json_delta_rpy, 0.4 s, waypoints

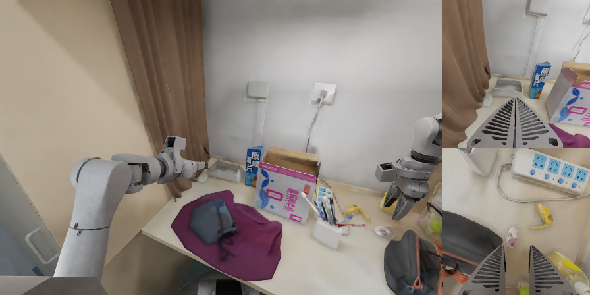R 246 -615 128, 6 -10 -99, 97 -25 8, 50. L 358 101 261, 79 -41 -45, -40 -91 12, 0. Base. Camera -241 24 647, 89 0 -46, 0 -100 0

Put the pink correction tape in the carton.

{"right": {"position": {"x": -3.0, "y": -7.2, "z": -47.5}, "rotation": {"roll": -0.7, "pitch": 0.8, "yaw": 2.5}}, "left": {"position": {"x": -0.1, "y": 0.0, "z": 0.2}}}
